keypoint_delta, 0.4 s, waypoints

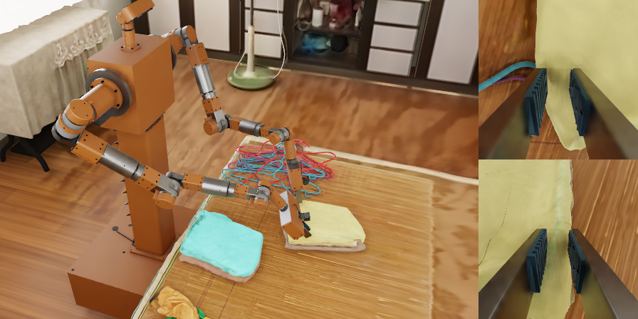R 249 1261 1371, 57 81 12, 4 12 -99, 19. L 242 1279 1587, 20 95 -25, 2 -26 -97, 19. Camera 1350, 0 56 83, 100 0 0

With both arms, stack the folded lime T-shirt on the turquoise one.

R501499499502502482501497519 L499501501499506520500496483
